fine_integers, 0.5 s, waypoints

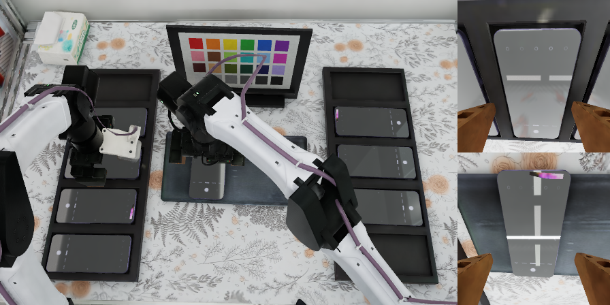R 351 65 53, 1 4 -100, -2 -100 -4, 96. L 361 297 40, 4 1 -100, -100 0 -4, 89. Camera -6 -3 863, 42 3 -91, 2 -100 -2
35135,6487,5339,-31037,286,-210,9602,36075,29656,4040,-22049,21957,-346,8860

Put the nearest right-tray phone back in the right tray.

34960,6758,4158,-31246,415,-269,9708,36071,29661,4017,-22047,21959,-339,8836
